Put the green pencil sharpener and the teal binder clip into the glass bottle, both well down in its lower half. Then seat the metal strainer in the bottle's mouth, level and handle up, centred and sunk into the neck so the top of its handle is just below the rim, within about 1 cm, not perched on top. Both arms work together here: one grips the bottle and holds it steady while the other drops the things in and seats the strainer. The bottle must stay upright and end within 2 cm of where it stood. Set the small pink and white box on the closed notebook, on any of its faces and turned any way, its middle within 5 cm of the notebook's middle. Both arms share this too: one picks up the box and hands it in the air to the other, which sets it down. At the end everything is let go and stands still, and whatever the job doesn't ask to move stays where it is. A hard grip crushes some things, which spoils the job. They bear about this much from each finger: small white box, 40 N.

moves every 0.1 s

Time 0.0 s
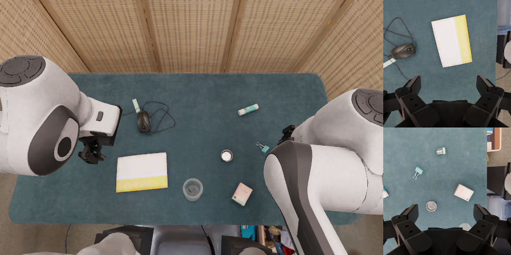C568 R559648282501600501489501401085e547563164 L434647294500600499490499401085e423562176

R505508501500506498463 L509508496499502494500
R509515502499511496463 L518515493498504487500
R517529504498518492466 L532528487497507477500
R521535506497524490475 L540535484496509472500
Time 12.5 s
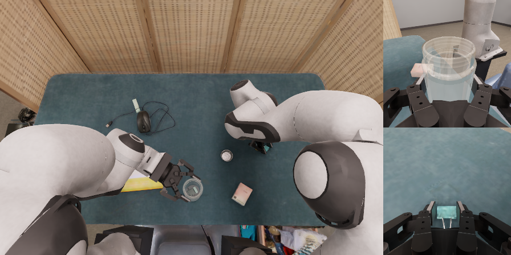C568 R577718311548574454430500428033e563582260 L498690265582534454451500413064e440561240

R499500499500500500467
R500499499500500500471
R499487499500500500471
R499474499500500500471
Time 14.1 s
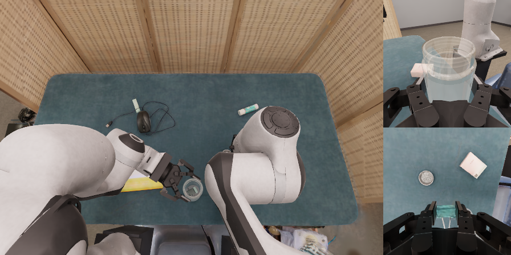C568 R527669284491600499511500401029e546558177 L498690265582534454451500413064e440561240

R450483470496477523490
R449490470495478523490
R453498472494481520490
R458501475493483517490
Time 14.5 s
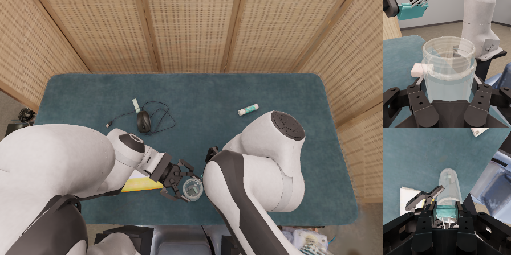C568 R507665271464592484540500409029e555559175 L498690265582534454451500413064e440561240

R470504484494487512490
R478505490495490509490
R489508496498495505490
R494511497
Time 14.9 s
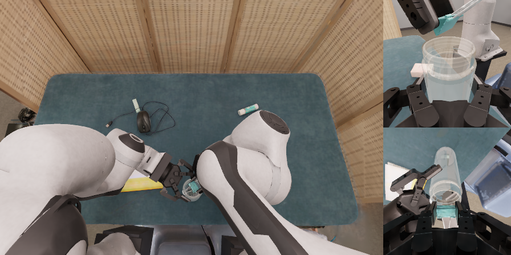C568 R499668267457586474551499414029e556557182 L498690265582534454451500413064e440561240

R499508500
R499503500
hold
hold
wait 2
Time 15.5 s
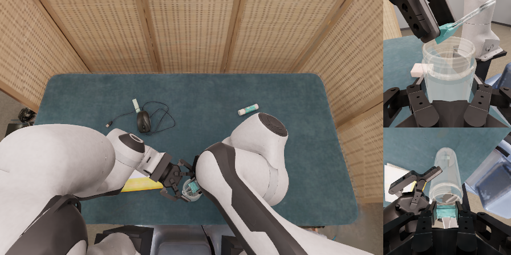C568 R499670267457586474551500414029e555556183 L498690265582534454451500413064e440561240

R500500500501500500515
R500499500501500500515
R500499500500500500515
R500499500500500500510
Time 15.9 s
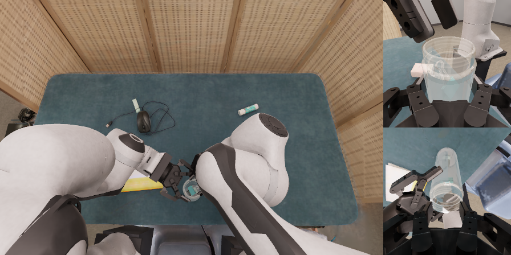C568 R499670267457587475551500414043e556557182 L498690265582534454451500413064e440561240

R504492506501505498500
R508484512502510496500
R521483526504517492500
R529490536503522490500
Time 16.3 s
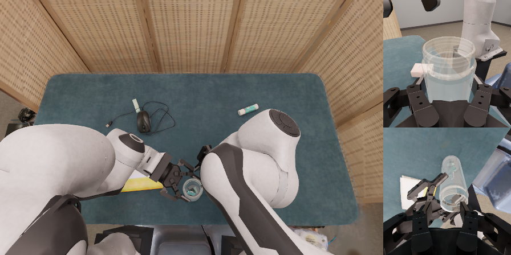C568 R504664274459590486533500406044e555557178 L498690265582534454451500413064e440561240

R535503545503525488500
R533510545502526487500
R528527539501526486500
R524538533500526487500
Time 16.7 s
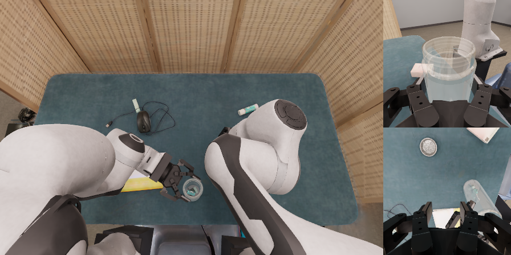C568 R517671291473596501494500400044e549556187 L498690265582534454451500413064e440561240

R521551527498526487500
R519554525498526487500
R516552523497524488500
R515548523497522490500
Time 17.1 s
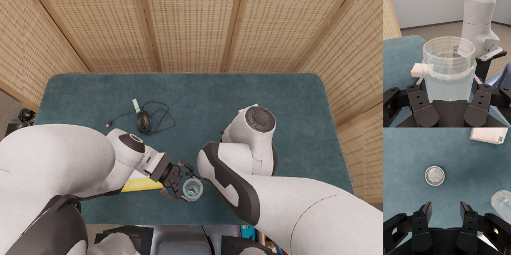C568 R524693300490599504458499409044e546556210 L498690265582534454451500413064e440561240

R514538520496519492500
R512531517497515493500
R506520512498510495500
R504514508499507496500
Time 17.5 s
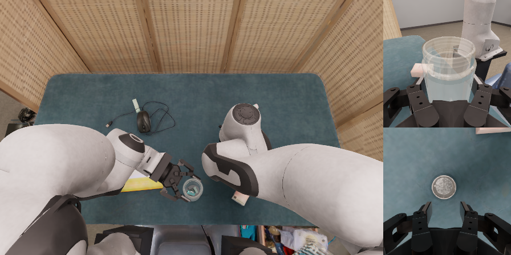C568 R528705306499600500441499420044e548559227 L498690265582534454451500413064e440561240

R503506504499503498500
R502501502
R501498501
hold
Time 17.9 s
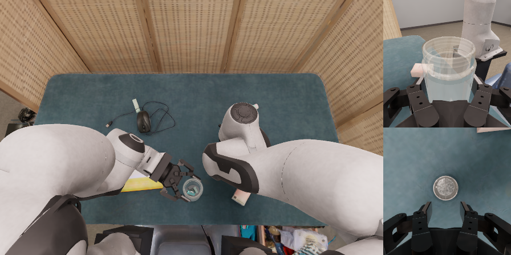C568 R529706307500600500439500421044e548560229 L498690265582534454451500413064e440561240

hold
hold
hold
hold
R507507495500500500472
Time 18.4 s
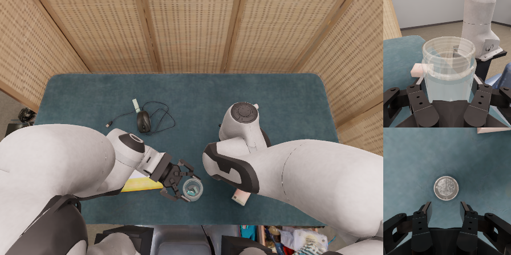C568 R529706306500600499439500420043e549560230 L498690265582534454451500413064e440561240

R514514489500500500472
R513520490501500500475
R507521495501500500483
R501517500501500500492
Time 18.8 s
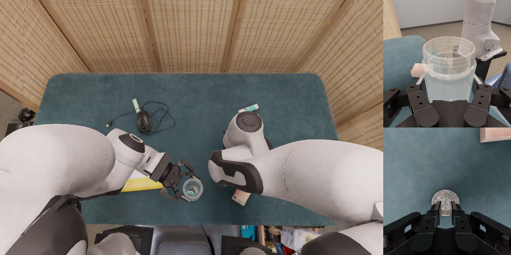C568 R533713303500600499439500420016e550562233 L498690265582534454451500413064e440561240

R500514501
R500507502
R499503501
hold
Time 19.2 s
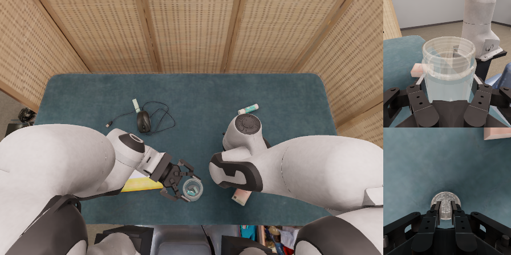C568 R533716303500600500439500420016e550563236 L498690265582534454451500413064e440561240

hold
hold
R500500500500500500484
R500500500500500500484
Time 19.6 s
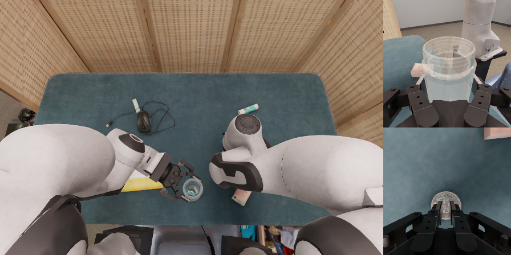C568 R533715303500600500439500420008e550563236 L498690265582534454451500413064e440561240

R500499500500500500487
hold
hold
hold
R500486499
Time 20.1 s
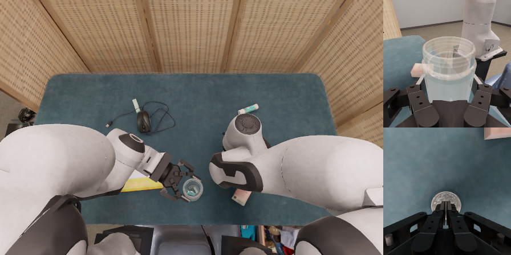C568 R533715304500600500439500421002e550562234 L498690265582534454451500413064e440561240

R499474499
R494453493
R489444487499499501498
R482440479499497501498
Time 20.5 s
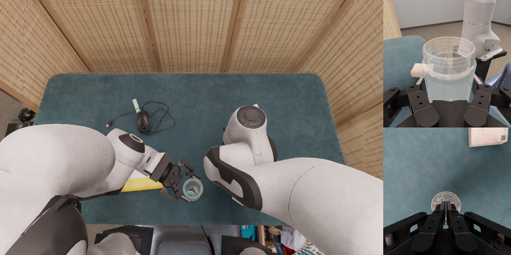C568 R530696301500600500440501420002e547557215 L498690265582534454451500413064e440561240

R478442476499496501498
R475445474499497500498
R476444474500497500498
R473448471500497501498
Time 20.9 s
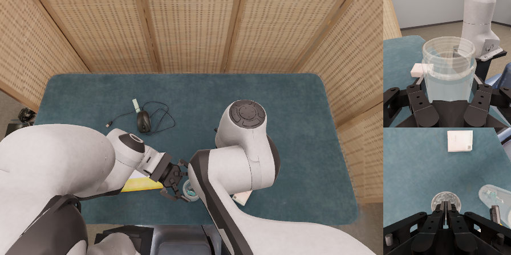C568 R521673290501600501444501417002e544556187 L498690265582534454451500413064e440561240

R469452468499496501498
R463470462499496501498
R459483459499497500498
R462498460500497500498
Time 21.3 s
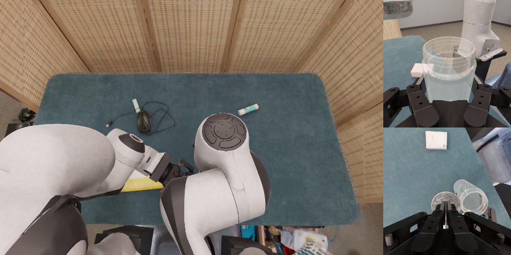C568 R506661275501600500449500414002e546561169 L498690265582534454451500413064e440561240

R468502467
R479505478
R485506484499499501498
R492510492
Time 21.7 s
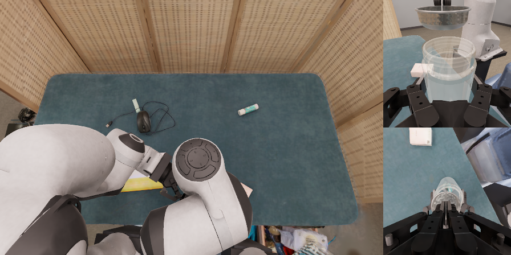C568 R498663266500600500450500413002e548563164 L498690265582534454451500413064e440561240

R495513497
R497510499
R497503500
R498498500
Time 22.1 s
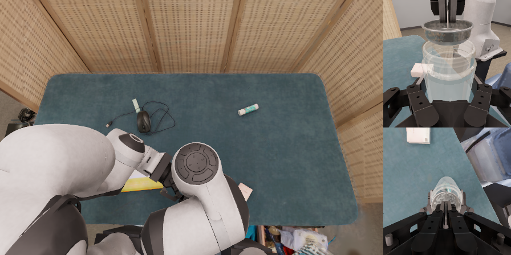C568 R497666265500600500451500413002e548562165 L498690265582534454451500413064e440561240

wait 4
R500505500
R500511500
R500514500
R499513501
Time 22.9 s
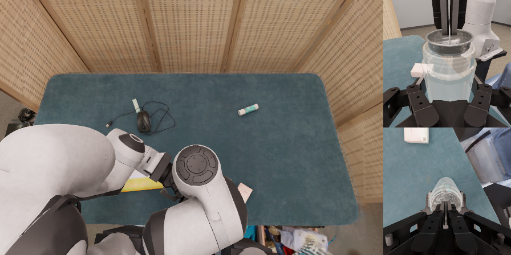C568 R497670265500600499451499413002e548562167 L498690265582534454451500413064e440561240

R499511501
R499511501
R500512501
R500512500
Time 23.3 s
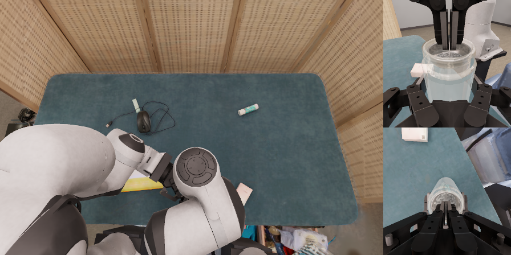C568 R497674265500600499451499413002e547561169 L499690264582534454451500413064e440561240

R500512501
R500511501
R500507501
R500503501
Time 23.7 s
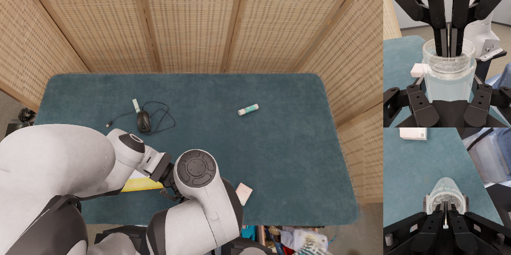C568 R497677265500600500451499413002e546560171 L499690264582534454451500413064e440561240

hold
hold
hold
R500501500500500500514
R500500500500500500507
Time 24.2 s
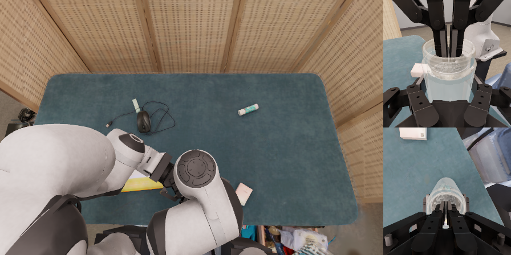C568 R497677265500600500451500413008e546560171 L498690265582534454451500413064e440561240

R500499500500500500505
hold
R499490500
R500481500
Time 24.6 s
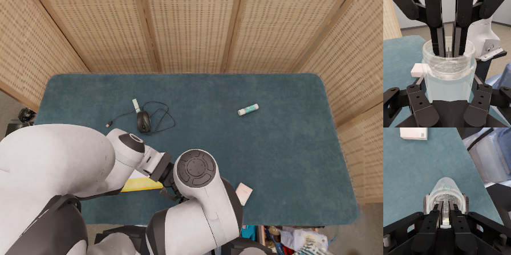C568 R497675265500600500451500413009e546560170 L498690265582534454451500413064e440561240

R500471499
R501469499
R501475500
R501482500
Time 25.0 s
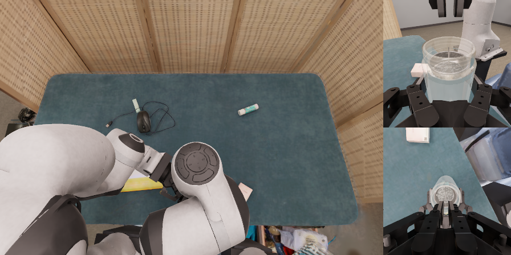C568 R496664265499600500451500413009e548563164 L498690265582534454451500413064e440561240

R502493500
R502497500
hold
hold
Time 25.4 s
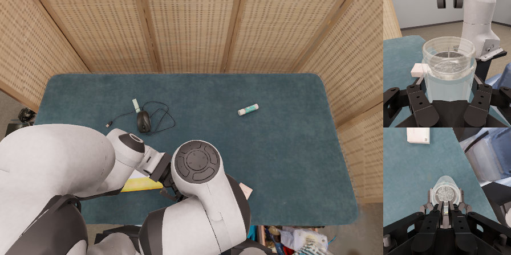C568 R496663265499600500451499413009e549563164 L498690265582534454451500413064e440561240

R509500506501494500540 L500500500500500500521
R517500512501489501540 L500500500500500500521
R529503521502481504540 L499500500500500500521
R536505526502475505540 L499500500500500500514
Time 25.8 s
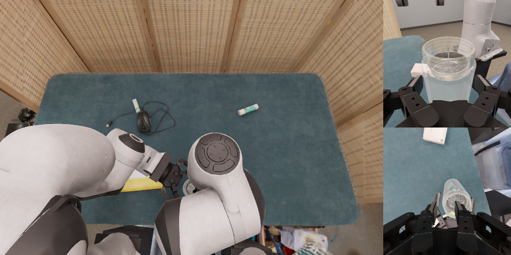C568 R505663271496600501471500404033e550562165 L498690264582534454451500413082e440561240

R539513524501473506540 L499500501500500500506
R538518518500472506540 L499500501
R536525509500471506535 L487499507
R535529503500471506526 L476499513
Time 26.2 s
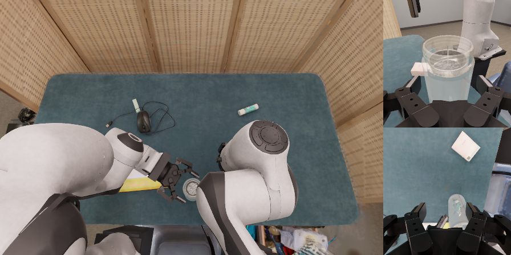C568 R520672277488599498513500401066e554559174 L496690266582535454451500413085e439561240

R533536495499471506518 L459495527500498500500
R532540491499471506510 L452494534500497501500
R532543488498471505500 L455489542503487508500
R532542488497472505500 L463486545505477513500
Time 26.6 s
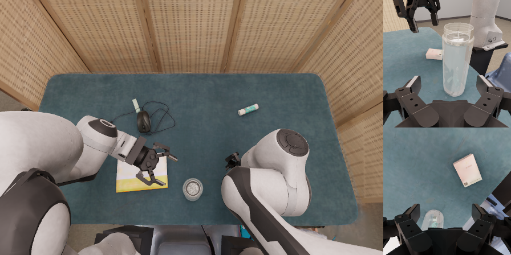C568 R534688272483598489554500416080e557556185 L477687282584542467464499407085e432560239

R530540490497473505500 L472482543506472516500
R529537492497474504500 L473483540503472515500
R523530493497479503500 L476489536501478513500
R519525494497483502500 L482490530501482510500
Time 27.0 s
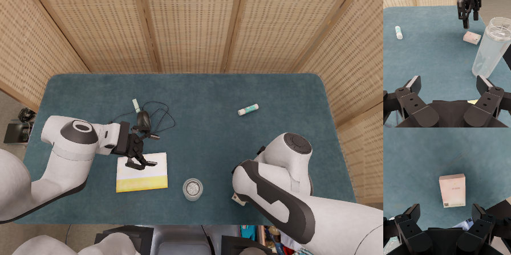C568 R545702268483596478579500439080e557555202 L466681299580559500500500400085e418555219

R513516497499488502500 L488494519500488507500
R509512498499492501500 L491495513500492505500
R503505500500497500500 L497498504499497502500
R501502501 L498500502
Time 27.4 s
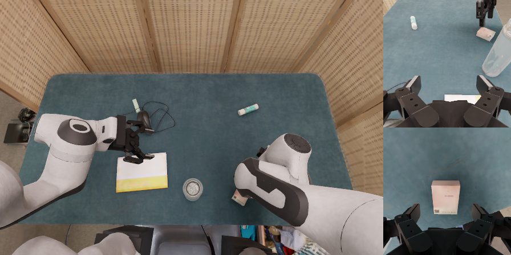C568 R548706267484596475585500447080e556555209 L462679304576564507509500400085e417555215

hold
hold
hold
R501511501
R502522503
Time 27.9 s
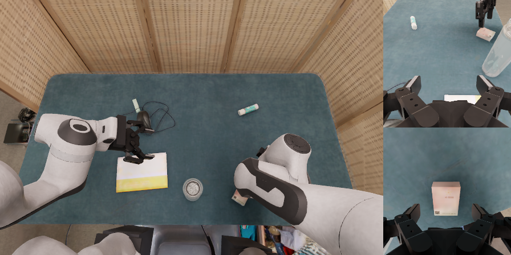C568 R548708267484596476585500447080e555556211 L462679304576564507509500400085e417555215

R502529503
R501526504
R499516503
R499513501
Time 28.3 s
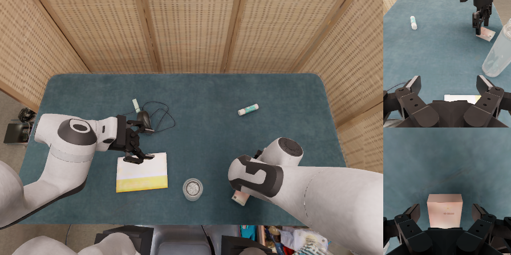C568 R549718268485596475585500447080e550558224 L462679304576564507509500400085e417555215

R499507501
R499503501
hold
hold
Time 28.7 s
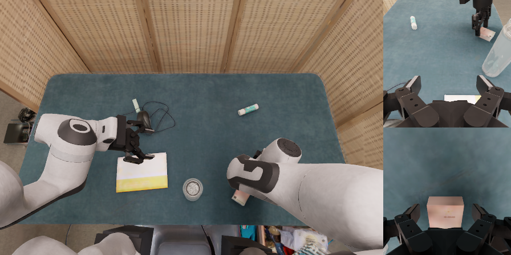C568 R549719268485596476585500447080e549559226 L462679304576564507509500400085e417555215

hold
hold
R499500500500500500467
R499499500500500500467
R500499500500500500470
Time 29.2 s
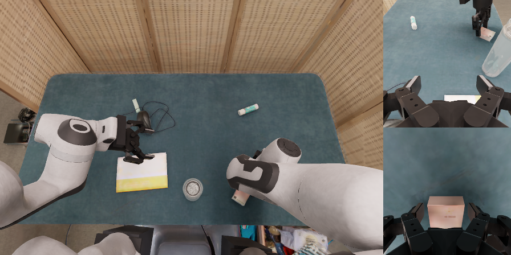C568 R549719268485596476585500447063e549559226 L462679304576564507509500400085e417555215

R500499500500500500479
R501499499500500500488
hold
R499487501
